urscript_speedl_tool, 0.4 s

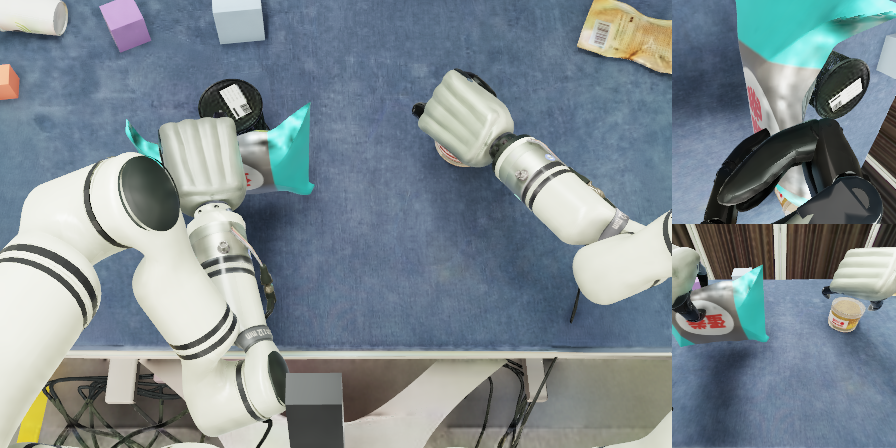R 166 758 469, 17 94 30, -87 0 49, 89, tips -34 78 130, -45 155 135, -44 80 83, -55 83 62, -71 78 51. L -138 720 396, 22 87 44, -6 -44 89, 29, tips 21 97 108, 50 126 138, 49 78 90, 57 81 65, 73 78 54. Camera 850, 0 92 40, 100 0 0

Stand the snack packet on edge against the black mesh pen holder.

speedl(in_tool([0.000, 0.000, 0.000, 0.00, 0.00, 0.00]), a=5) # right
rq_move(0) # right
set_thumb([0.000, 0.000, 0.000]) # right
set_index([0.000, 0.000, 0.000]) # right
set_middle([0.000, 0.000, 0.000]) # right
set_ring([0.000, 0.000, 0.000]) # right
set_little([0.000, 0.000, 0.000]) # right
speedl(in_tool([0.006, 0.017, 0.029, 0.00, 0.00, -0.01]), a=5) # left
rq_move(206) # left
set_thumb([0.000, 0.000, 0.000]) # left
set_index([0.000, 0.000, 0.000]) # left
set_middle([0.000, 0.000, 0.000]) # left
set_ring([0.000, 0.000, 0.000]) # left
set_little([0.000, 0.000, 0.000]) # left
